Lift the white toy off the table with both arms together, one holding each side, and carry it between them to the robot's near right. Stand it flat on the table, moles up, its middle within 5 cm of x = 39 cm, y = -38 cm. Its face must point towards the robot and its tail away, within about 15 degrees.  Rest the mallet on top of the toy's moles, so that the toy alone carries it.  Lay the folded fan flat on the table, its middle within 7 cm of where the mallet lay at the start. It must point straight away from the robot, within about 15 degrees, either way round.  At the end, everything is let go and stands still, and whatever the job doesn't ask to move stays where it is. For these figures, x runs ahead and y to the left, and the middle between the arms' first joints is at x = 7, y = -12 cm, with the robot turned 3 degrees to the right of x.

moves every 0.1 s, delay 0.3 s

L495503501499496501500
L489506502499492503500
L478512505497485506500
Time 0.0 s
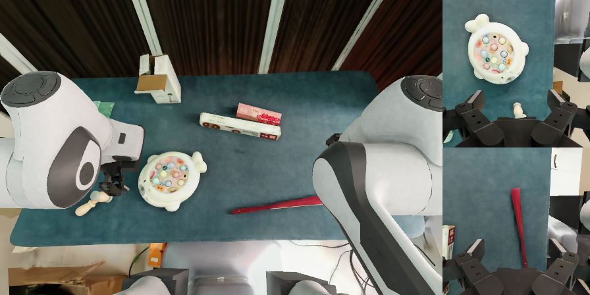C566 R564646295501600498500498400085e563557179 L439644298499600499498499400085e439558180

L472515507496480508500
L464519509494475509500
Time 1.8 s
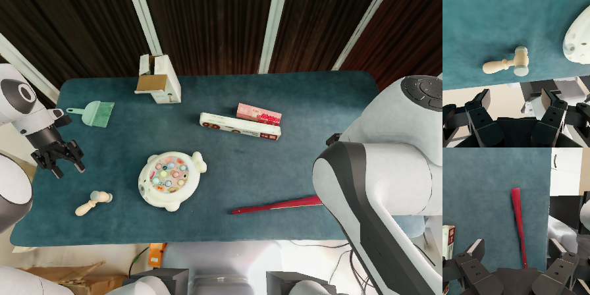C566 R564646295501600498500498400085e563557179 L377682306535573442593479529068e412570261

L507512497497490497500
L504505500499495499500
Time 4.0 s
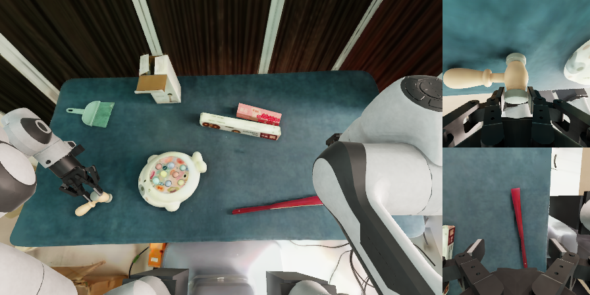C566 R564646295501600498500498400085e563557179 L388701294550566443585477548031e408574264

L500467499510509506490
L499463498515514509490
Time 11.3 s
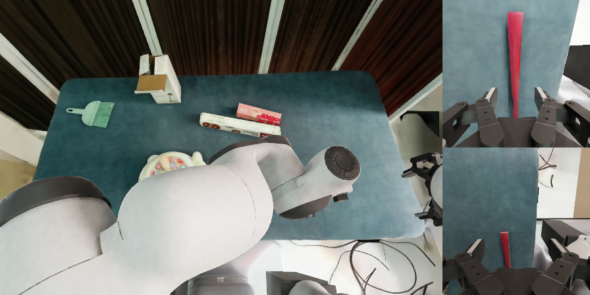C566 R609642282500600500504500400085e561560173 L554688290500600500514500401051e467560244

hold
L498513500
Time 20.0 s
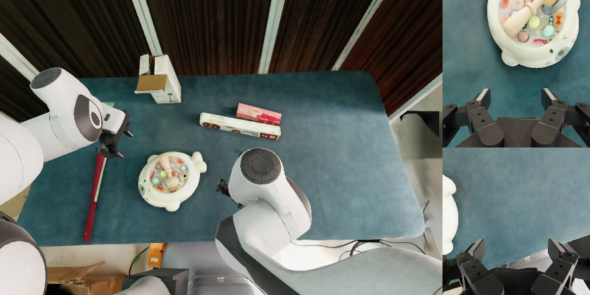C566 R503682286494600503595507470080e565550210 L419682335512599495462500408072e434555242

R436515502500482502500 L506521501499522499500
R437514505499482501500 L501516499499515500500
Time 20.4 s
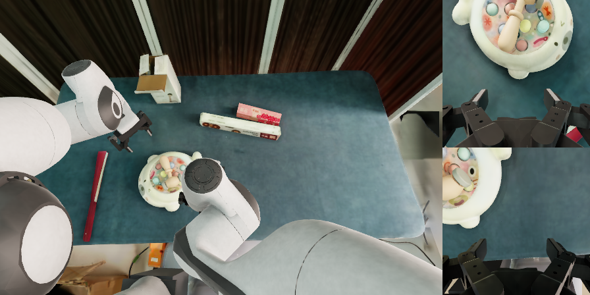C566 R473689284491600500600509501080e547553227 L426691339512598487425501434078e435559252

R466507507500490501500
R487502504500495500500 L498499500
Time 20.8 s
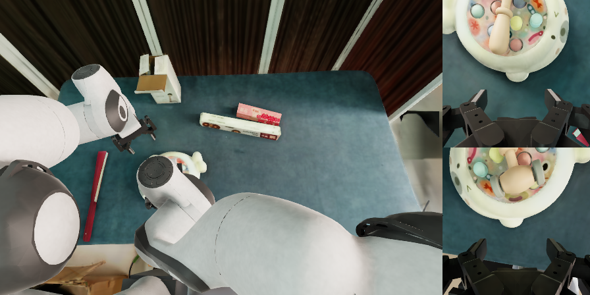C566 R455693286490599498597511520080e536558236 L426693338511598486421501438078e435560254

R502499501
R502499501
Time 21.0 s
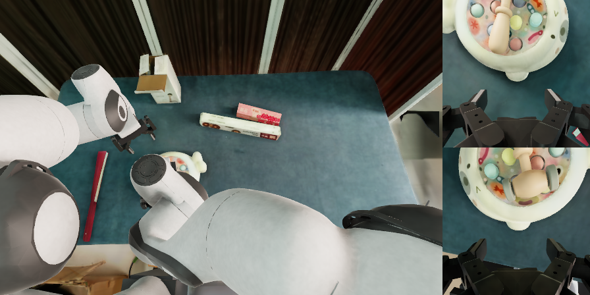C566 R454693286490599497597510520080e535559236 L426693338511598486421501438078e435560254

R502499501
R502499501
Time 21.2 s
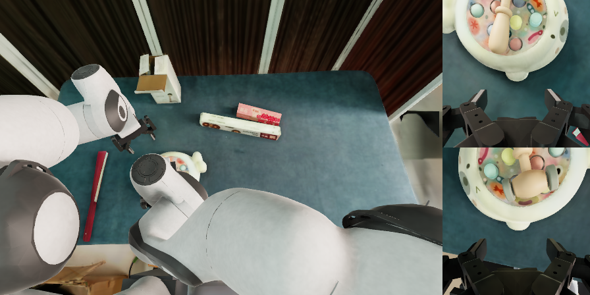C566 R454693286490599498597510520080e535559236 L426693339511598487421501439078e435560254

hold
hold
hold
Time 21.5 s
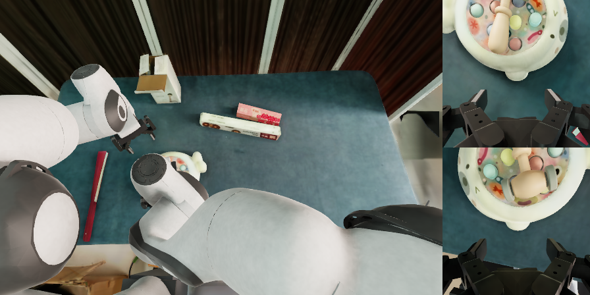C566 R454693286490599498597510520080e536558236 L426693338511598486421501439078e435559254

hold
R499511498 L501511498
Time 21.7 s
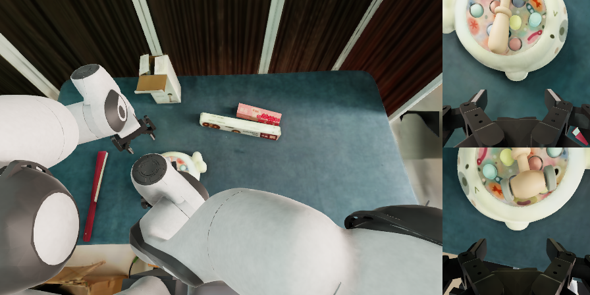C566 R454693286490599498597510520080e536558236 L426694338511598486421500439078e435560254

R499521496 L501522497
R497535495 L503536497
R495539496 L504540498
R495533499500500501494 L504532498
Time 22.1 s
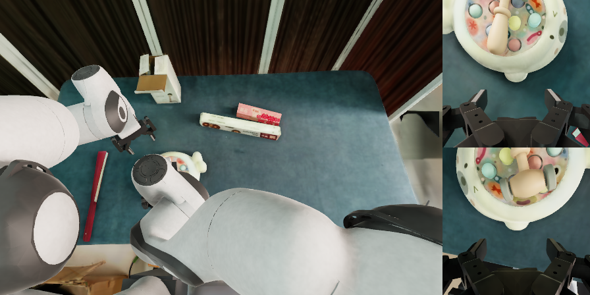C566 R455697285490599498597510520080e534560238 L426697337511598486421500439078e435561256

R495525502500500501494 L503524498
R496517503500500500494 L503516498501500500494
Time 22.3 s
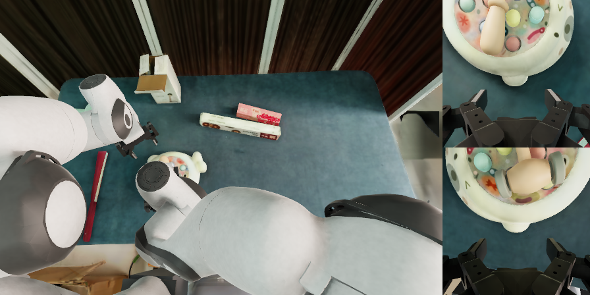C566 R454705284490599497597510520080e530563241 L426705336511598486421500439078e435563260

R496515502 L503516498501500500494
R497509502501500500460 L503510499500500500460
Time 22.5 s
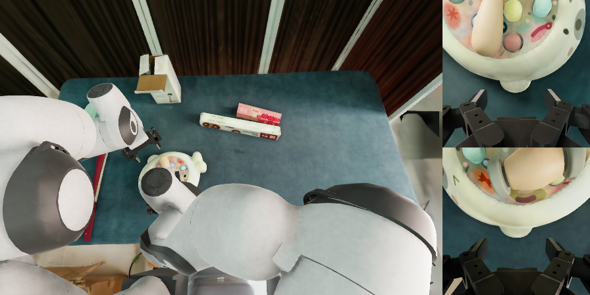C566 R453710284489599497597511520074e527565244 L427710336511598486421500439078e434565263

R498504502501500500460 L502504501500500499460
R499500501500500500460 L501499502500500499460
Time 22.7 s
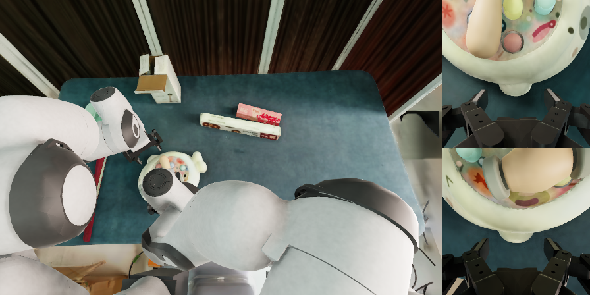C566 R453714285490599497597510521070e525568246 L428714335510599486421500439070e434566264

R499500501500500500460 L501500500500500500460
R499500501500500500460 L501501499500500500460
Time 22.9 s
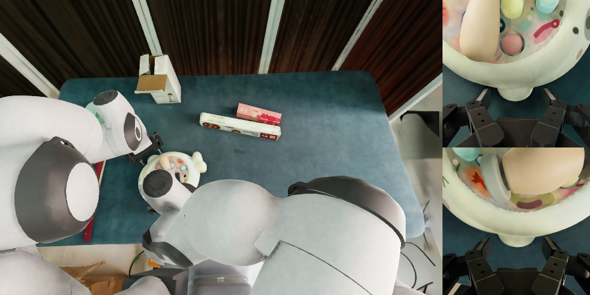C566 R453714285490599498597510521060e524568246 L428714335510598486421500439059e434567265

R499501501500500500460 L501501499500500500461
R499501501500500500466 L501501499500499500467
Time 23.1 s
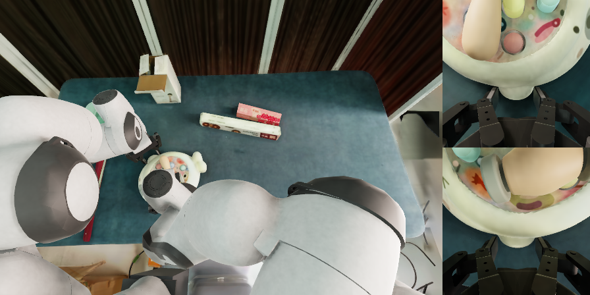C566 R453714285490599498597510521038e524568246 L428714335511598486421500439036e434567265

R499501501500500500467 L501501499500499500467
R499501501500500500467 L501501499500499500467
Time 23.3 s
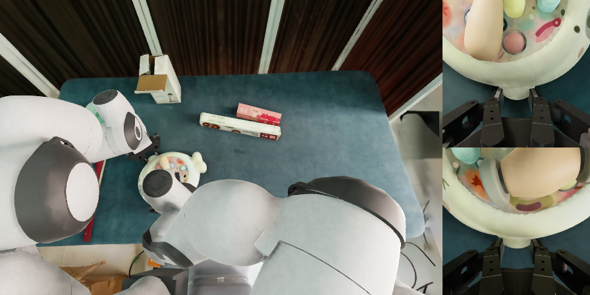C566 R453714285490599498597510521033e524568246 L428714335511598486421500439033e434567265

hold
hold
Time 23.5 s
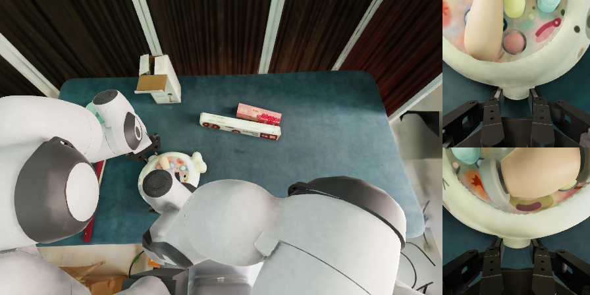C566 R453714285490599498597510521033e524568246 L428714335510598486421500439033e434567265

hold
hold
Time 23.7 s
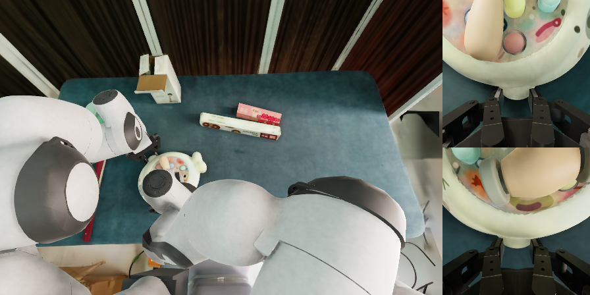C566 R453714285490599498597510521033e524568246 L428714335510599486421500439033e434567265

hold
hold
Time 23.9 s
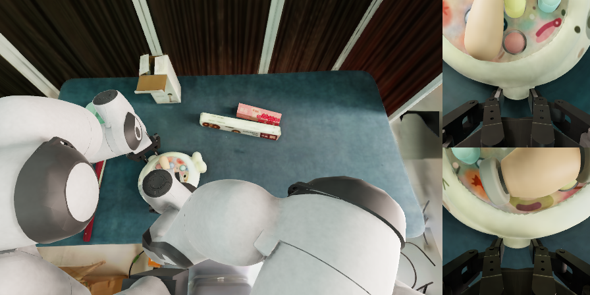C566 R453714285490599498597510521033e525568246 L428714335510599487421500438033e434566264

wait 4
R499494500 L501494500
R500486500 L500486500
R502473500500498500490 L499473499500499500490
R503464500500497501490 L498465497500497500490
R511460501500492501490 L498461493500493500490
R518460502500488501490 L498460490499489500490
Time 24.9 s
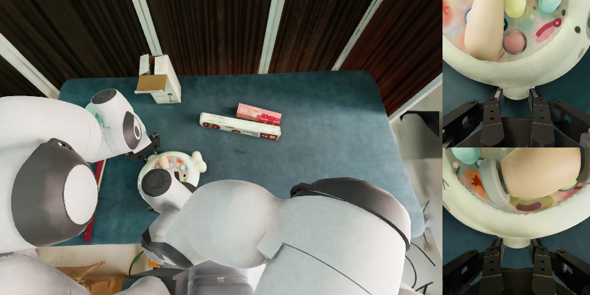C566 R453708285490600498597510522033e528565243 L427708335511599487422500437033e435563260

R535470504500486501490 L513471490500487500490
R549482506499486500490 L526483490500487500490
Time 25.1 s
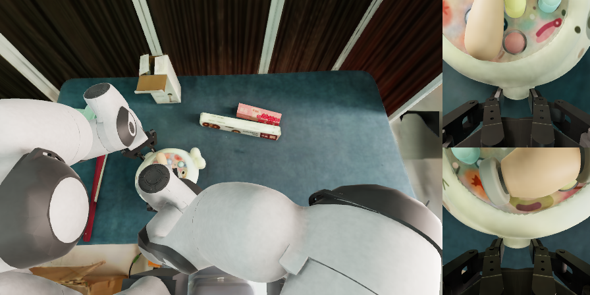C566 R455702286490599497596510527033e532562241 L427702334511599488425500434033e435561256

R559496507500486500490 L539496491500487500490
R558497509500487501490 L539498492500487500490
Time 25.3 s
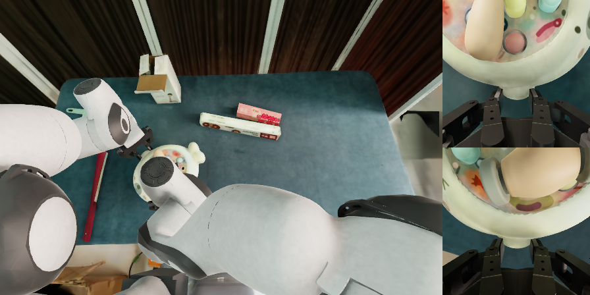C566 R460695287490599496593510537033e538558237 L427695332513599489433500426033e436558250

R557496509501487501490 L538496491500487500490
R558496510500486501490 L540496490500487500490
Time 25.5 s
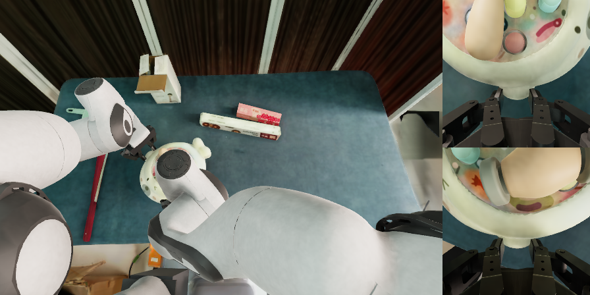C566 R476695289492600494587510548033e544555233 L438695330514599490443500418033e438556246

R558497510500486501490 L542497490501487500490
R557497510500486501490 L542497489501487500490
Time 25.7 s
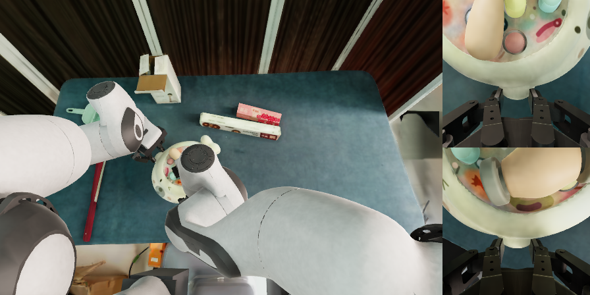C566 R485694291492599494583510555033e548553231 L444694328515598491449500414033e439555245

R557497509500487501490 L543497487501488500490
R558496508500486501490 L544497485501487499490
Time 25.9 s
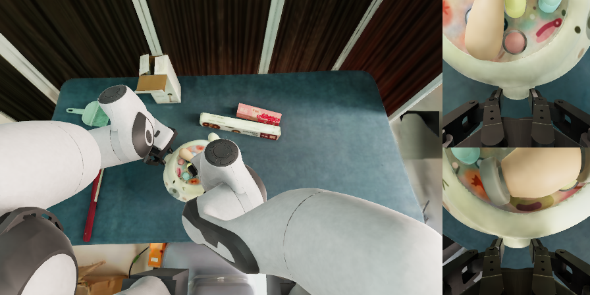C566 R501694294493599493575510565033e552552228 L455694325516599493461499408033e441554242

R559497506500486501490 L547497483501487499490
R559497504501487500490 L548498481501488500490
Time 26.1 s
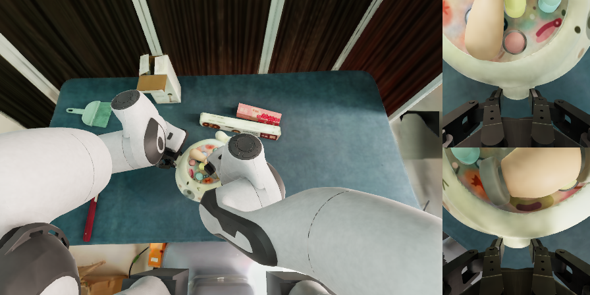C566 R510694295493599492570511571033e555551227 L461694323516599494469499405033e443554240

R558498498501489500490 L551498480501491501490
R558498495501491500490 L553499480501492500490
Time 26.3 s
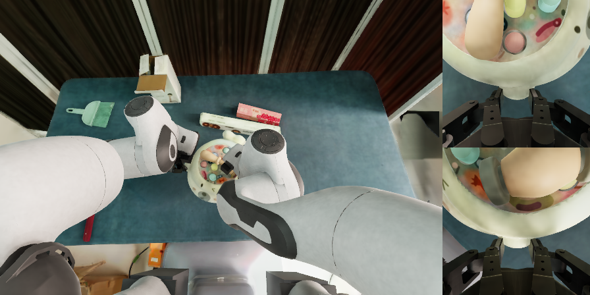C566 R522694297493599491562511578033e558551225 L471694320517598496479500402033e445553238

R558499491500492500490 L554499476500493500490
R557500489500492500490 L553500475500493500490
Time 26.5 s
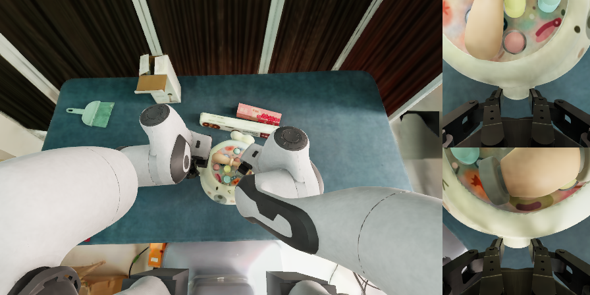C566 R534694297494599491555511583033e561550222 L481694315517599498487500401033e447553236

R555500487501492500490 L552500473501493500490
R554500486501492500490 L551501473501494500490
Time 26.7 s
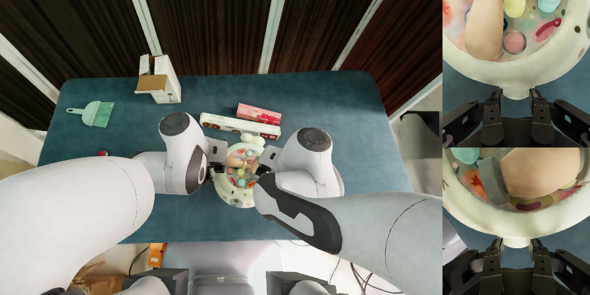C566 R550694295495599490548511587033e565550219 L495694309517598499496499400033e450553235

R554500485501492500490 L551501472501494500490
R554501486501492500490 L552501473501494500490
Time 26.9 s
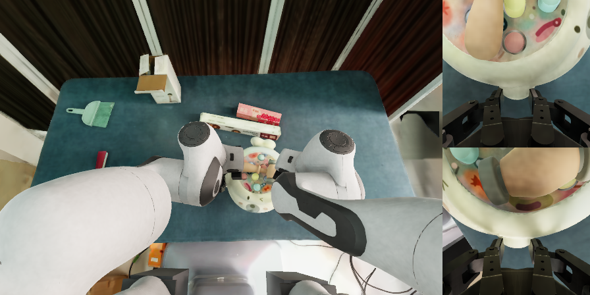C566 R558694293496599490544511589033e566550216 L504694305517598499500499400033e451553234

R553502487501492500490 L551502473501493500490
R551504487500492500490 L550504473500493501490
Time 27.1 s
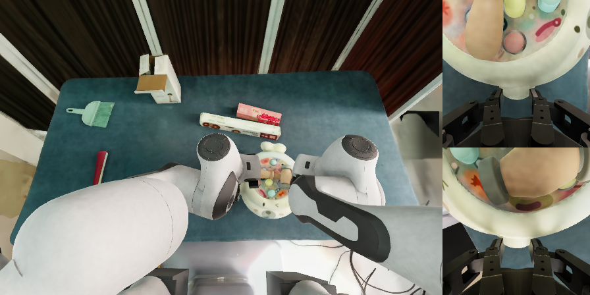C566 R572695290496599490538511592033e569550213 L517695297518598501508500400033e455553234

R535518495500492500490 L534519481500494501490
R521532502501492500490 L520533489501494501490
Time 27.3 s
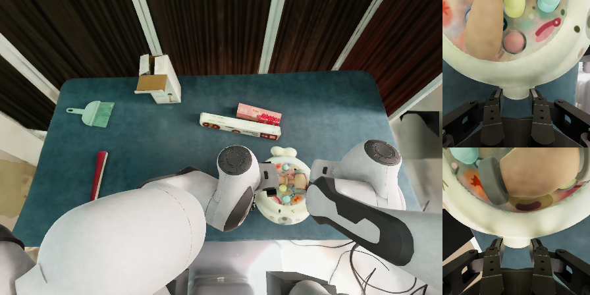C566 R581695288497599490534511594033e570550213 L525695292518598502512500401033e457554234

R505536507501494500490 L505536498501496500490
R502529505501496501490 L502528500501498500490
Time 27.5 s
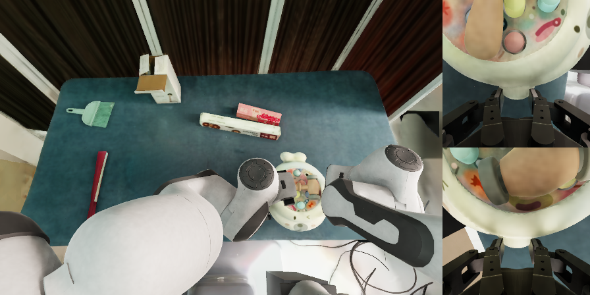C566 R590698285497599489528512595033e571550217 L534698286517599502518499402033e461556237

R501517504 L501516504
R501514502 L501514503
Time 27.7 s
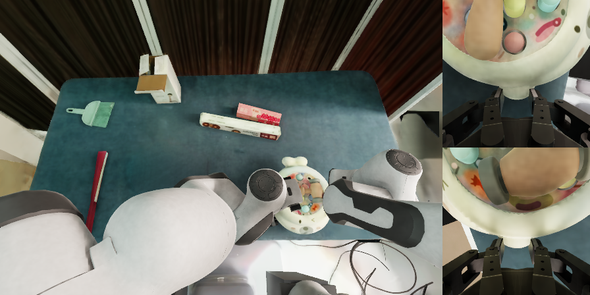C566 R591707286498599489523511597033e571551227 L535707285517599503523499403033e465559242

R500511500 L500512503
R500509501 L500509503
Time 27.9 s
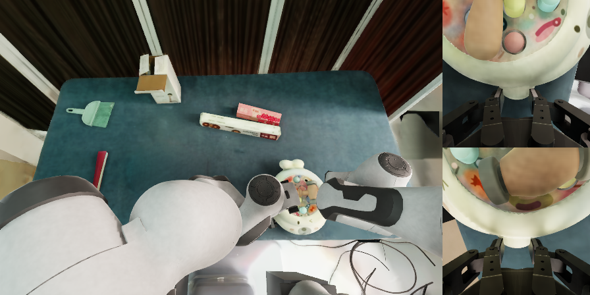C566 R591711287497599489522511597033e571553236 L535711285517598504524500403033e469562246

R500503501 L500503503
L501500503
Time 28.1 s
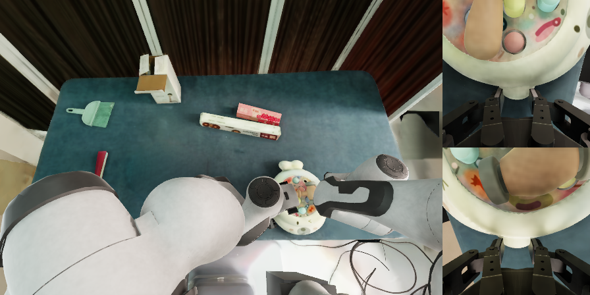C566 R591713287498599489522511597033e570554238 L536713285517598504524500403033e470563247

L500500502
L500500502
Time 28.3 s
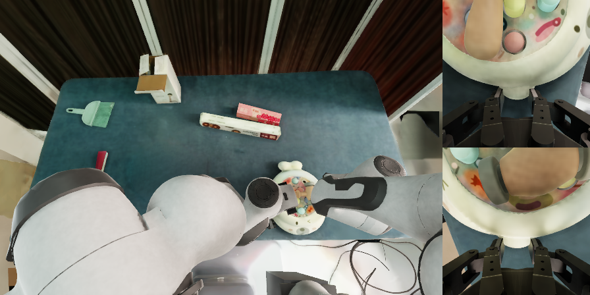C566 R591714287497599490522511597033e570555240 L535714285517598504524500403033e471564248

L500500503
L500500503
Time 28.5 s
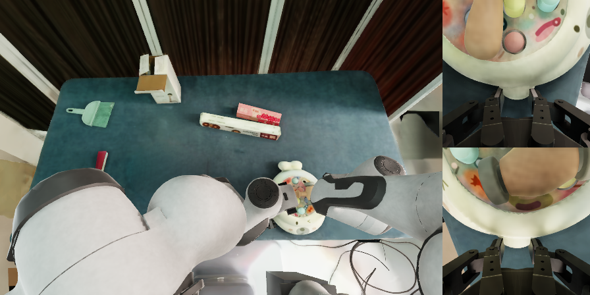C566 R591714287497599490522511597033e570555240 L535714285517598504524500403033e471564248

L500500502
hold
hold
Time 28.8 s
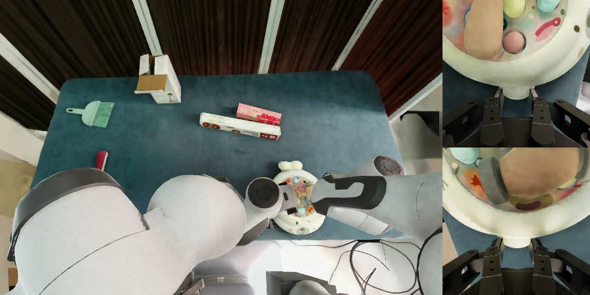C566 R591714287497599490522511597033e570555240 L536714285517598504523500403033e471564248

hold
hold
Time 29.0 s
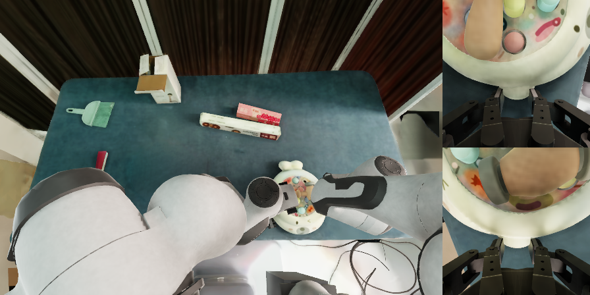C566 R591714287497599490522511597033e570555240 L536714285517598504523500403033e471564248

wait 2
R503500499500500500533 L497500500500500500533
R506500498500500500533 L494500499500500500533
R510500497500500500533 L490500498500500500533
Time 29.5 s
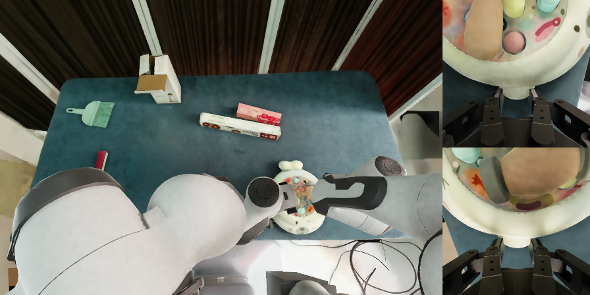C566 R591714287497599490522510597033e570555240 L535714285517598504522500403033e471564248

R511501497500501499532 L490498498500499499526
R507490498499501499523 L495485497500499499516
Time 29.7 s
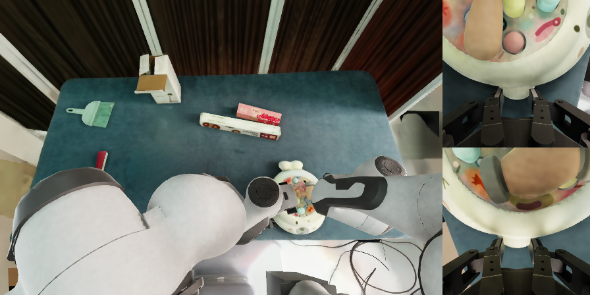C566 R592714287497599490521510597034e570554240 L534715285516599504522500402041e470564248

R505478499499501499515 L496474497500499499507
R507463498499501500507 L494460497
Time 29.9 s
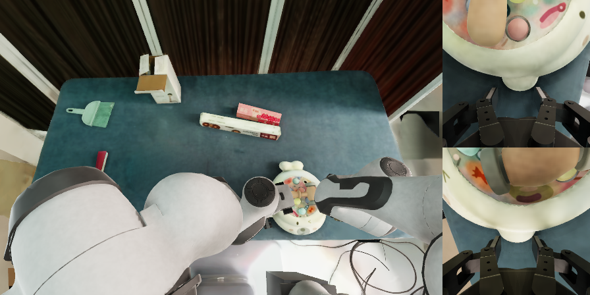C566 R595714286497599490521510597051e571554239 L532715285516599504522500402059e469563248

R508458496 L491456496
R511449494 L488446496
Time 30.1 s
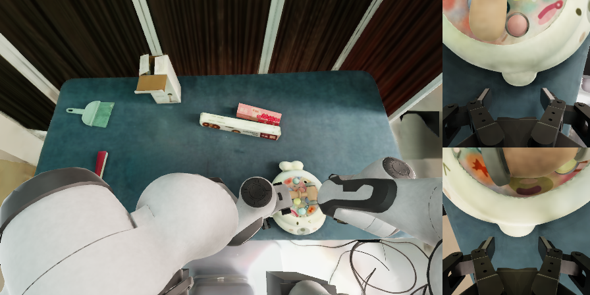C566 R596710287498599490521510597066e572553233 L531710285517599504522500402067e466560245

R512440495 L487438495
R510448496 L490446494
